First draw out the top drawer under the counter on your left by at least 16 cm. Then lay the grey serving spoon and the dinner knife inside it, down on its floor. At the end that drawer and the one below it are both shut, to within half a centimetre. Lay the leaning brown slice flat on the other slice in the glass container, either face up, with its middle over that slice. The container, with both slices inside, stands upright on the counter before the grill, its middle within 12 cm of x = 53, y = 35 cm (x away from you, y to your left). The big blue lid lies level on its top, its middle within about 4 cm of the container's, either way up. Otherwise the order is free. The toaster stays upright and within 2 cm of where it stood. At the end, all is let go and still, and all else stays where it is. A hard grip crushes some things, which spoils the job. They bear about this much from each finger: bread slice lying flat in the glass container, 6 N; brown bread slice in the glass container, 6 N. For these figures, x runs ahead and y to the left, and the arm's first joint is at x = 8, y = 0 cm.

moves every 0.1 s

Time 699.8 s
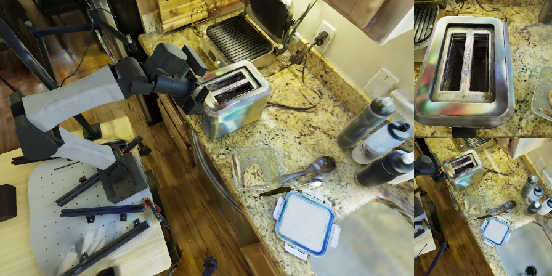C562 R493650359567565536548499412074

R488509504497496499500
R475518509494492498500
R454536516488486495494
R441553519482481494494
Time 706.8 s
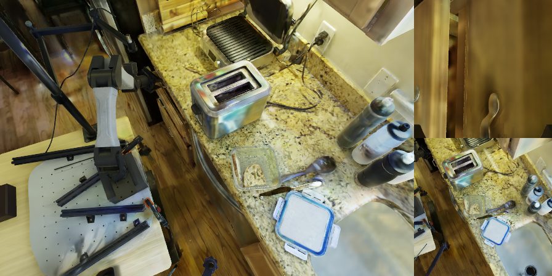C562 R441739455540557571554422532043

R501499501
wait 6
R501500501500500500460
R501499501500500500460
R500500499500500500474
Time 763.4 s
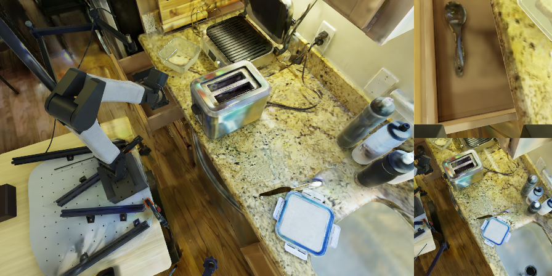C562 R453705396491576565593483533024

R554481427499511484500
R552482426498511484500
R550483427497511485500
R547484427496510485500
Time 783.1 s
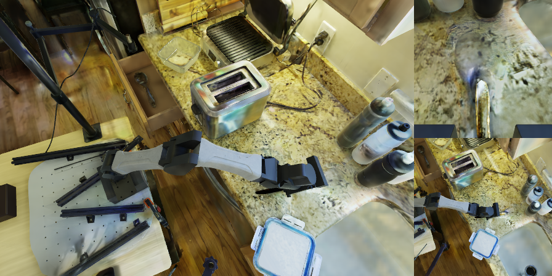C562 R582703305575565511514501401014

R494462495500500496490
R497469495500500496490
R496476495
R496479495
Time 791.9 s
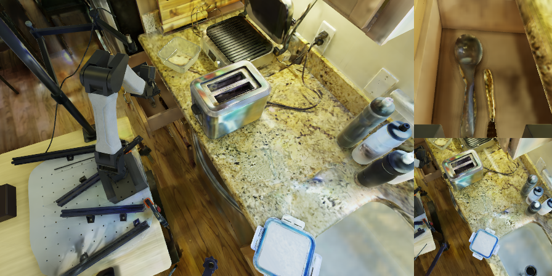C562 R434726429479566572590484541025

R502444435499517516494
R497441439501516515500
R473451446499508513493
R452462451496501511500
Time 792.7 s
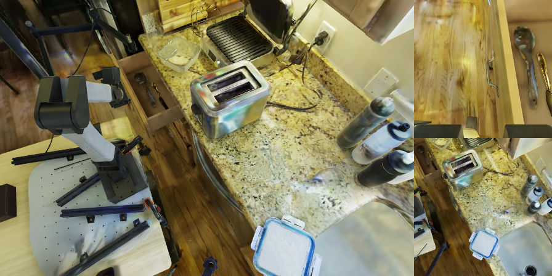C562 R406710398473577557589498545009

R502554515488504462500
R517549531494506457500
R525543537500506460492
R526538538503504463492
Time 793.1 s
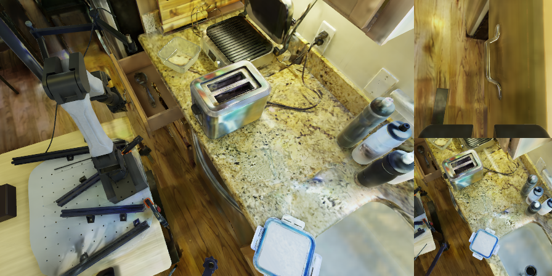C562 R405728404501588548583473548000

R523527529506504474500
R518517524507503483500
R513504515506503491500
R508498510504502495500
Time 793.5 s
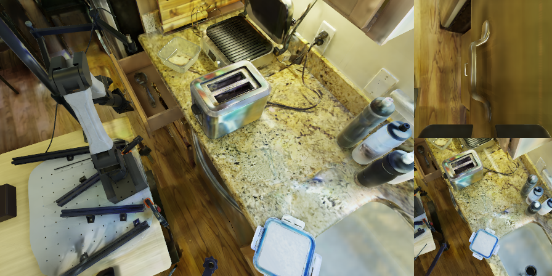C562 R410737412520583552577453544000

R505496505502501497500
R504497504
R504497504
R504497504
R503497504
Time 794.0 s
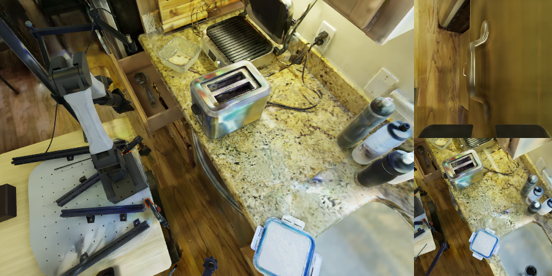C562 R410737412521582553576452544000

R503497504
R502497503
R502497503
R502497503
R502497503
R502497503
R502497503
R502497503
R501497503
R501498503
R501498503
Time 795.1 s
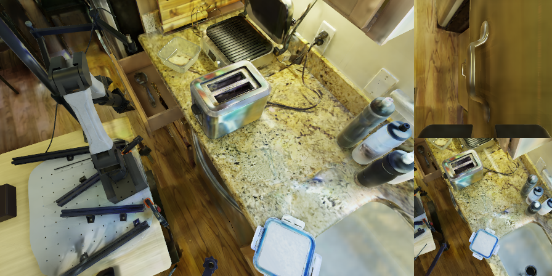C562 R410737412522582553575451544000

R501498502
hold
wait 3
R504501501500500499500
R509502502500500498500
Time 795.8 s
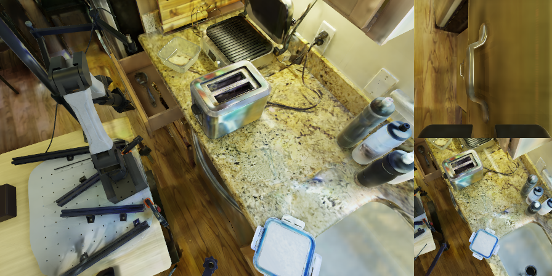C562 R411736413523581554575450543000

R514502504500500496500
R517502506501501495500
R519502507501501494500
R519503507502501494500
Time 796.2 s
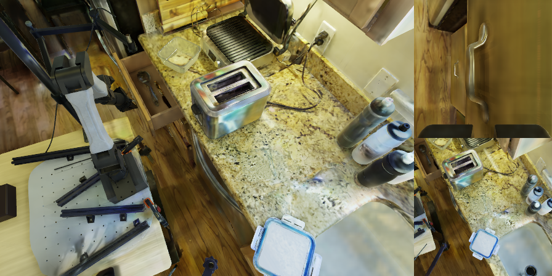C562 R414736415526579555573446542000

R518503506501500494500
R517503506501500495500
R520504506500500494500
R524505506500500493500
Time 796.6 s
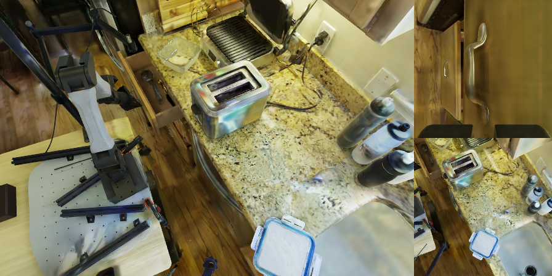C562 R419736418530576558570441540000

R530507509501500490500
R536508511501499489500
R541509512500499487500
R543511513499499487500
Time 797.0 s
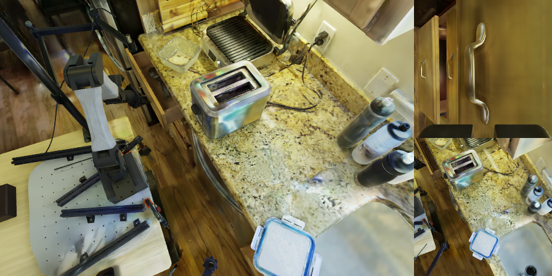C562 R429736423538569561564432536000

R532511507498498490500
R531513506497497490500
R531515506497497490500
R531517507497497489500
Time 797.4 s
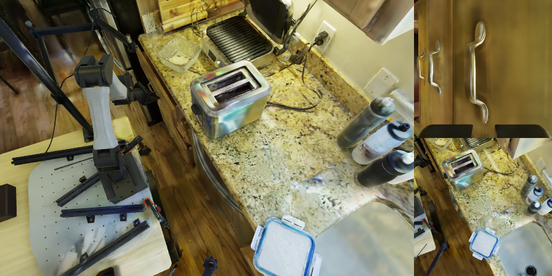C562 R442736430549558565554421531000

R531515510498497493500
R526514510498497496500
R520513508499496499500
R514512507499496500500
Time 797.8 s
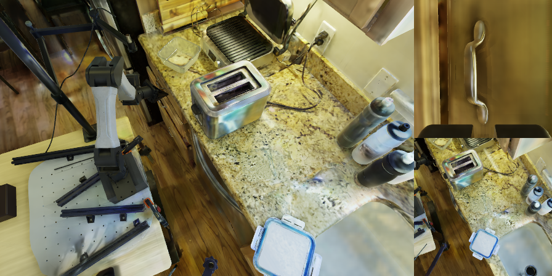C562 R451736435554552566548417527000

R508512504498496501500
R506512504498496502500
R505512503498496502500
R505511504498496503500
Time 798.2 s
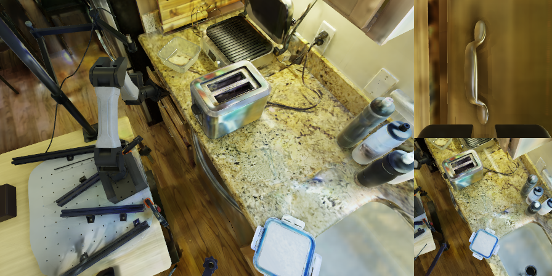C562 R454737437554551567546415527000

R504511504499496503500
R506511505499496504500
R508511507499496504500
R509510508500496504500
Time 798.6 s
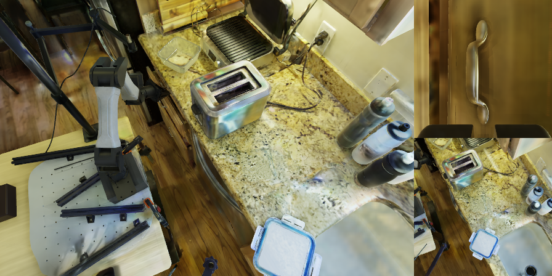C562 R455737437554551567545415528000

R509510508500497504500
R510510508501497505500
R510510508501497505500
R510510508501497505500
R510510508501497505500
R510510508501497505500
R510510508501497505500
R510510508501497505500
R510510508501498505500
R510510508501498505500
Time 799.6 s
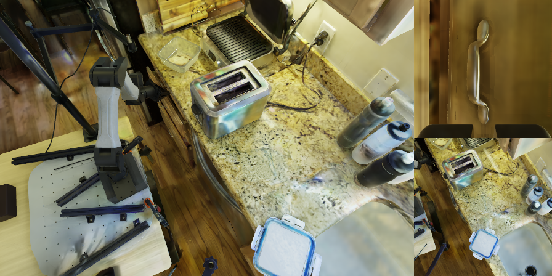C562 R455737437555550567544415528000

R510510508501497505500
R510510508501497506500
R510510508501497506500
R501510503501498506500
R493511498500499507500
R477513488500502508500
R460516479499503510500
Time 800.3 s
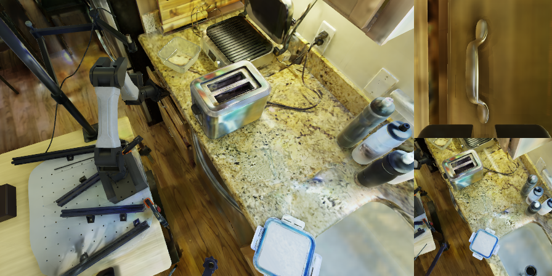C562 R454737437556550566545415527000

R452526472496506511500
R446535470494506513500
R463547476492509513500
R480559482491512512500
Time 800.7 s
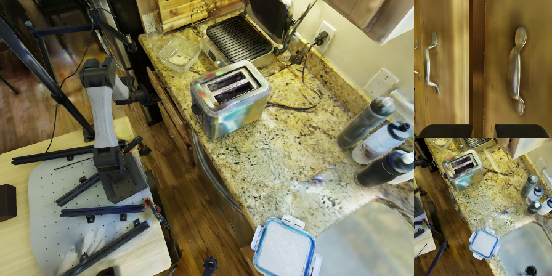C562 R442743431557558559550419531000

R491570487490513512500
R494577482488512512500
R502571483487510511500
R509563486488509510500
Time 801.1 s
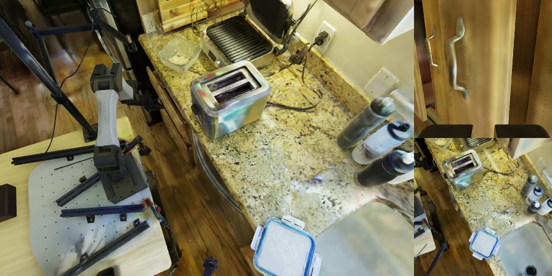C562 R443762431561567542559426533000

R511548489490506509500
R508537490491503508500
R498528487492500508500
R495526485494500508500
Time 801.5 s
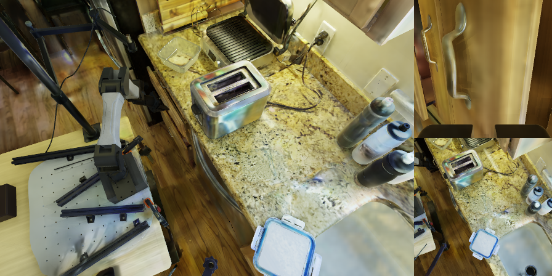C562 R448767433562569536561428534000

R495524483494499508500
R494524483495499507500
R494524483494499507500
R494524483494499507500
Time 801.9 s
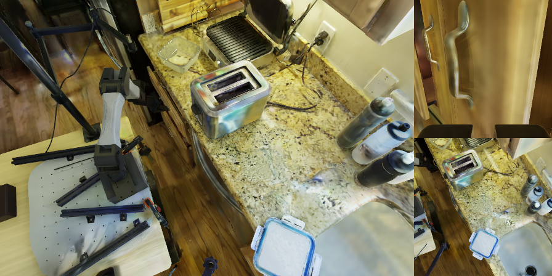C562 R448769432561571535562429535000

R494521485495499506500
R493514489497499505500
R493506495499500504500
R494502496
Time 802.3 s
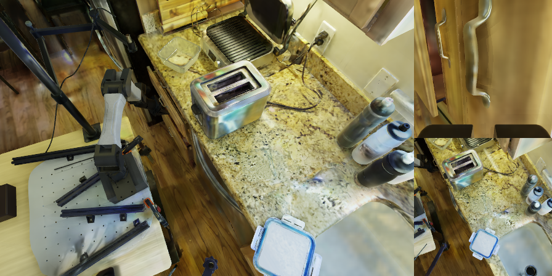C562 R447773429557575533565434537000

R496501496
R497499497
R499499498
R500498500
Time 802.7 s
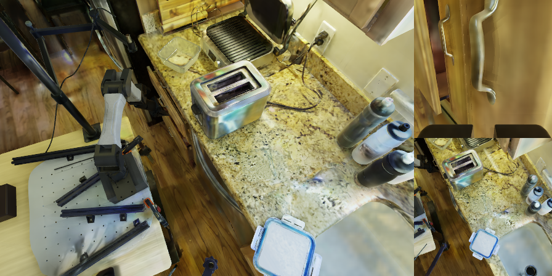C562 R447774428557576532566435537000

R500497502
R500497502
R500497502
R500497502
R500497502
R500497502
R500497502
R504497504
R509497507
R512497510
R515497513
R518497516
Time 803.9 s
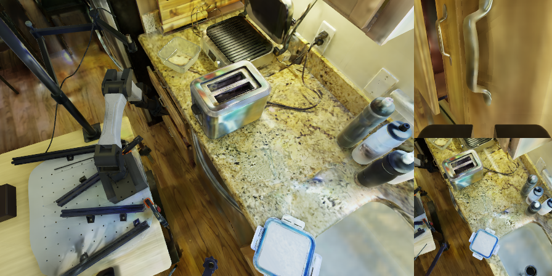C562 R448774428557576532566435537000

R519499515
R518502513
R521502514
R520502514
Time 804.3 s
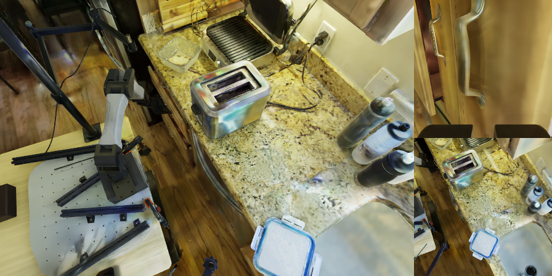C562 R451773431557576531566435538000

R520502514
R518502513
R517502513
R517502512
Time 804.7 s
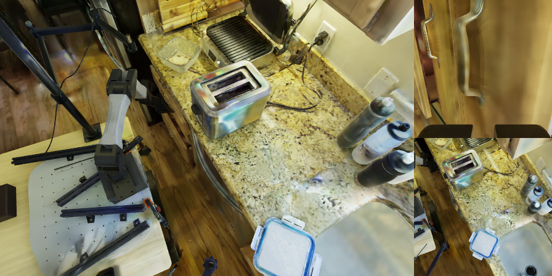C562 R454773432557576531566435537000

R518502513
R518503513
R516503512
R513503510
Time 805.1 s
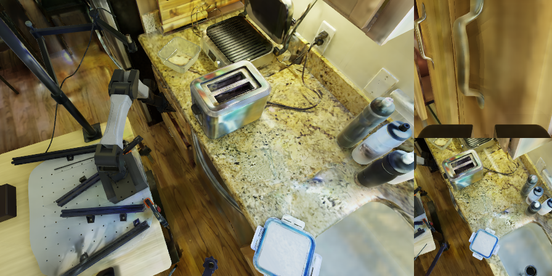C562 R456773434557576531566435537000

R510503509
R509503508
R509503508
R509503508
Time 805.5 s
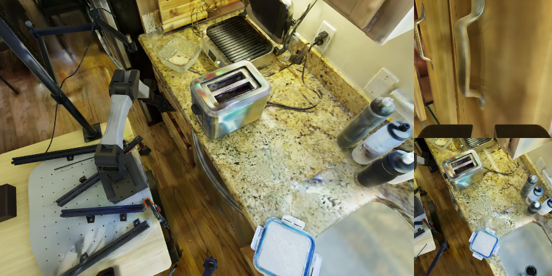C562 R457773434557576531566435538000

R508502506
R508502506
R508502506
R508501506
R508501506
R508501505
R508501506
R508501505
R508501505
R508501505
R508501505
R501499498501500500500
R493496490
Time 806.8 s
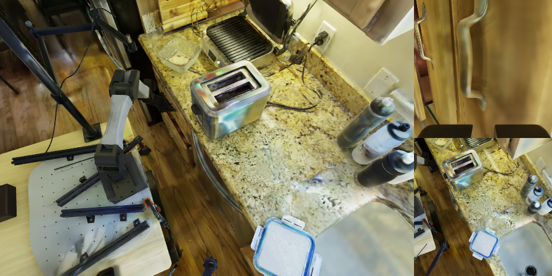C562 R457774434557576532565435538000

R485484473500501502514
R477470457498502503506
R485446456502505507506
R493429465508507511500
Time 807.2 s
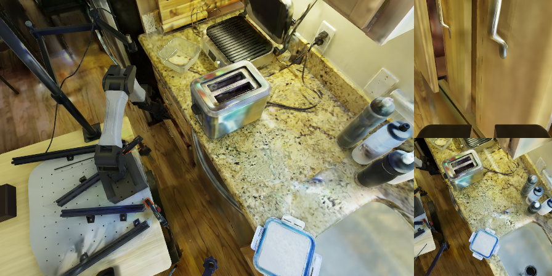C562 R454769418556579525567439542000

R501421468511509514508
R508423466511510515500
R512431456509510514505
R511439447506509513505
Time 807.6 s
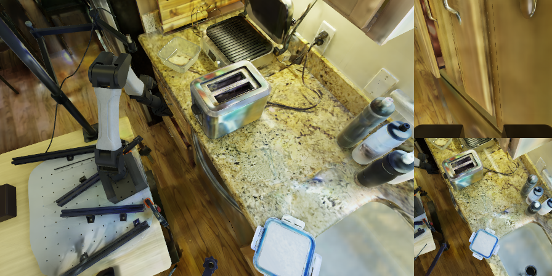C562 R458740404548584528579446529009

R513445439504508511506
R516449436503508509500
R522454433503507506507
R526458432503505503500
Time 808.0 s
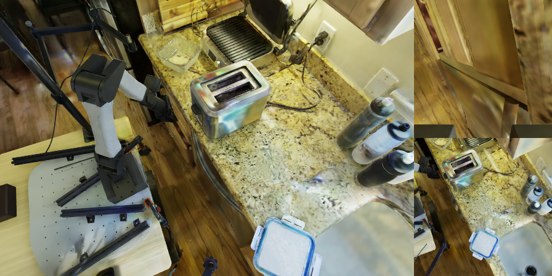C562 R467722384545586526586451515016

R530463429503503499506
R531467429502502497500
R534468432502500495506
R535467436503499494505
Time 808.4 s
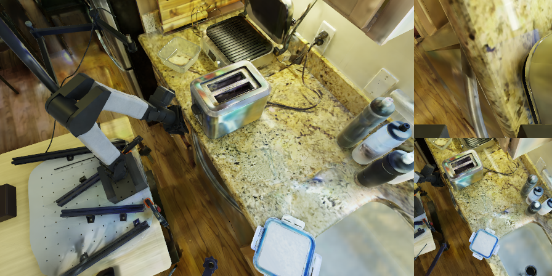C562 R482709360552581526584446503023

R535468436503498494507
R533471436502497494500
R527479435501496495506
R522486435501495495500
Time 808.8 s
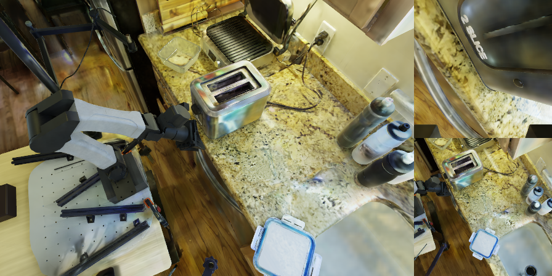C562 R497697336562575524578438492030

R518494436502493494506
R516499438502492493500
R516505442503491490506
R516513444504490489500
